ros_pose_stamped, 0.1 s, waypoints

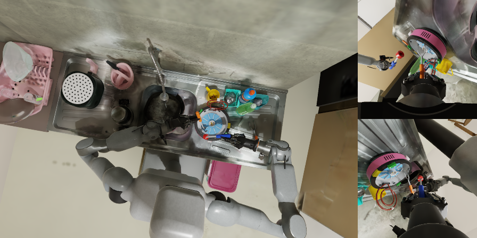R 323 -232 225, 10 94 -31, -74 28 61, 20. L 400 -81 167, 42 -87 -26, 65 48 -59, 18. Camera 263 3 1490, 8 2 -100, 20 -98 0
right_pose: {position: {x: 0.3226, y: -0.2315, z: 0.2253}, orientation: {x: -0.305, y: 0.751, z: 0.517, w: 0.275}}
right_gripper: {position: 0.0199}
left_pose: {position: {x: 0.4003, y: -0.0807, z: 0.1667}, orientation: {x: 0.187, y: 0.771, z: -0.473, w: 0.384}}
left_gripper: {position: 0.0178}

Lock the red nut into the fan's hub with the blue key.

right_pose: {position: {x: 0.3413, y: -0.2108, z: 0.2251}, orientation: {x: -0.514, y: 0.711, z: 0.423, w: 0.226}}
right_gripper: {position: 0.0000}
left_pose: {position: {x: 0.4000, y: -0.0806, z: 0.1659}, orientation: {x: 0.185, y: 0.772, z: -0.473, w: 0.383}}
left_gripper: {position: 0.0042}
